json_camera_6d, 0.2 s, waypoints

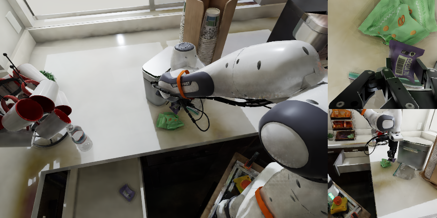R 63 -16 883, -2 57 82, -87 -42 27, 40. Camera 789, -1 -59 -81
{"arm": {"position": [0.063, -0.016, 0.883], "rotation": [-0.498, 0.706, -0.504, -0.867, -0.417, 0.272], "gripper": 0.040}}

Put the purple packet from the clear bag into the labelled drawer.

{"arm": {"position": [0.011, 0.028, 0.840], "rotation": [-0.429, 0.731, -0.532, -0.903, -0.371, 0.218], "gripper": 0.040}}
